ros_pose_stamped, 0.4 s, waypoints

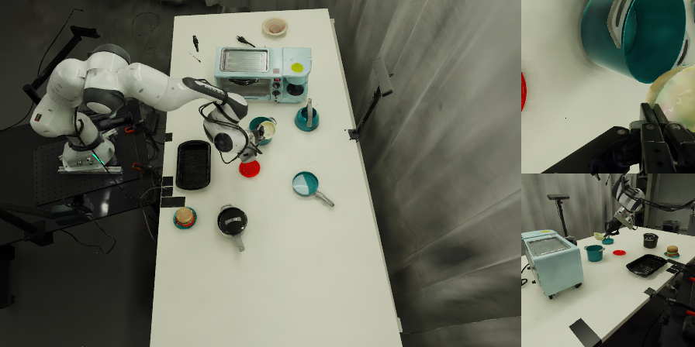R 705 -182 139, 52 40 -75, 57 49 66, 3. Camera 474 -960 1403, 12 43 -89, 96 -29 -1
pose: {position: {x: 0.7053, y: -0.1816, z: 0.1386}, orientation: {x: 0.395, y: 0.849, z: 0.312, w: 0.161}}
gripper: {position: 0.0031}

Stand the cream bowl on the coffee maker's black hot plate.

pose: {position: {x: 0.8336, y: -0.0657, z: 0.1633}, orientation: {x: 0.388, y: 0.786, z: 0.426, w: 0.223}}
gripper: {position: 0.0002}
